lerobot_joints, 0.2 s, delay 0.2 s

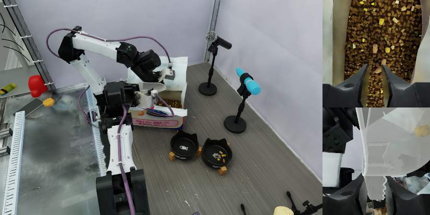R joints 81 71 54 6 20 85, 86 113 312, 47 86 -19, 4 -23 -97, 26. L joints -32 65 54 -44 -8 -11, 240 173 159, 54 -19 -82, -32 -95 0, 17. Camera 8 -529 843, 24 65 -72, 94 -34 0
{"right_j1.pos": 81.3, "right_j2.pos": 70.8, "right_j3.pos": 53.5, "right_j4.pos": 5.8, "right_j5.pos": 20.2, "right_j6.pos": 84.9, "right_grip.pos": 30, "left_j1.pos": -32.2, "left_j2.pos": 65.4, "left_j3.pos": 54.0, "left_j4.pos": -43.8, "left_j5.pos": -8.0, "left_j6.pos": -10.8, "left_grip.pos": 20}

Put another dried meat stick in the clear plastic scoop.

{"right_j1.pos": 81.3, "right_j2.pos": 70.8, "right_j3.pos": 53.5, "right_j4.pos": 5.8, "right_j5.pos": 20.2, "right_j6.pos": 84.9, "right_grip.pos": 0, "left_j1.pos": -32.1, "left_j2.pos": 65.7, "left_j3.pos": 50.7, "left_j4.pos": -39.1, "left_j5.pos": -9.3, "left_j6.pos": -12.2, "left_grip.pos": 18}
